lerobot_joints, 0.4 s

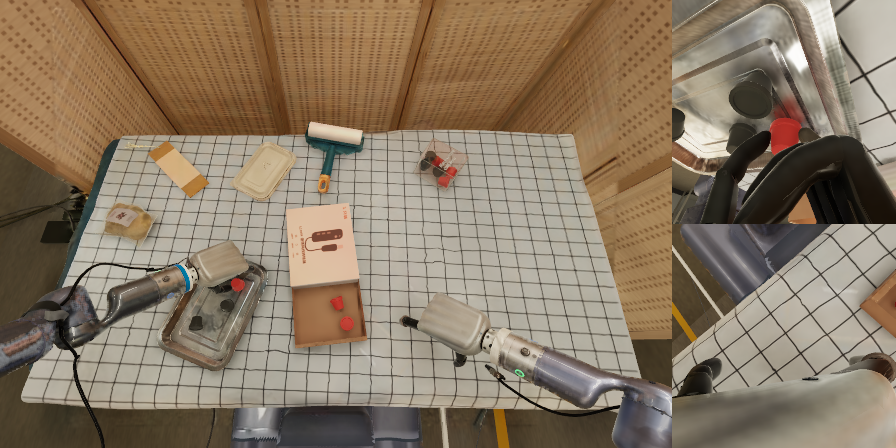R joints 41 -57 -1 -99 -116 37 10, 279 -212 101, -34 12 -93, 61 78 -12, 106, tips -3 66 143, -4 161 140, -23 81 103, -33 82 79, -50 83 72. L joints -57 -82 13 -59 106 43 -20, 399 222 24, -40 -22 -89, 70 -70 -14, 25, tips 15 94 115, 38 116 140, 35 78 87, 45 82 70, 57 85 57. Camera 265 -19 748, 37 1 -93, 2 -100 0
{"right_j1.pos": 40.8, "right_j2.pos": -56.7, "right_j3.pos": -0.9, "right_j4.pos": -98.9, "right_j5.pos": -115.9, "right_j6.pos": 36.5, "right_j7.pos": 10.5, "right_grip.pos": 100, "right_thumb_x.pos": -3.5, "right_thumb_y.pos": 66.4, "right_thumb_z.pos": 142.9, "right_index_x.pos": -3.6, "right_index_y.pos": 160.5, "right_index_z.pos": 140.2, "right_middle_x.pos": -23.1, "right_middle_y.pos": 80.7, "right_middle_z.pos": 103.2, "right_ring_x.pos": -33.2, "right_ring_y.pos": 82.4, "right_ring_z.pos": 79.1, "right_little_x.pos": -50.0, "right_little_y.pos": 83.1, "right_little_z.pos": 71.7, "left_j1.pos": -56.9, "left_j2.pos": -82.4, "left_j3.pos": 13.0, "left_j4.pos": -58.5, "left_j5.pos": 106.1, "left_j6.pos": 43.1, "left_j7.pos": -20.5, "left_grip.pos": 24, "left_thumb_x.pos": 14.7, "left_thumb_y.pos": 93.9, "left_thumb_z.pos": 115.1, "left_index_x.pos": 37.5, "left_index_y.pos": 116.5, "left_index_z.pos": 139.8, "left_middle_x.pos": 35.1, "left_middle_y.pos": 78.2, "left_middle_z.pos": 87.2, "left_ring_x.pos": 44.5, "left_ring_y.pos": 82.2, "left_ring_z.pos": 70.4, "left_little_x.pos": 56.8, "left_little_y.pos": 84.6, "left_little_z.pos": 57.0}

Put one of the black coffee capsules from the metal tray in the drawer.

{"right_j1.pos": 40.9, "right_j2.pos": -56.7, "right_j3.pos": -0.9, "right_j4.pos": -98.9, "right_j5.pos": -115.9, "right_j6.pos": 36.5, "right_j7.pos": 10.5, "right_grip.pos": 100, "right_thumb_x.pos": -3.4, "right_thumb_y.pos": 66.4, "right_thumb_z.pos": 142.9, "right_index_x.pos": -3.6, "right_index_y.pos": 160.6, "right_index_z.pos": 140.2, "right_middle_x.pos": -23.1, "right_middle_y.pos": 80.7, "right_middle_z.pos": 103.2, "right_ring_x.pos": -33.2, "right_ring_y.pos": 82.4, "right_ring_z.pos": 79.1, "right_little_x.pos": -50.0, "right_little_y.pos": 83.1, "right_little_z.pos": 71.7, "left_j1.pos": -56.9, "left_j2.pos": -82.7, "left_j3.pos": 13.1, "left_j4.pos": -58.4, "left_j5.pos": 105.9, "left_j6.pos": 42.8, "left_j7.pos": -20.6, "left_grip.pos": 42, "left_thumb_x.pos": 16.4, "left_thumb_y.pos": 91.4, "left_thumb_z.pos": 119.8, "left_index_x.pos": 37.4, "left_index_y.pos": 120.9, "left_index_z.pos": 141.2, "left_middle_x.pos": 35.1, "left_middle_y.pos": 78.2, "left_middle_z.pos": 87.2, "left_ring_x.pos": 44.5, "left_ring_y.pos": 82.2, "left_ring_z.pos": 70.4, "left_little_x.pos": 56.8, "left_little_y.pos": 84.6, "left_little_z.pos": 57.0}
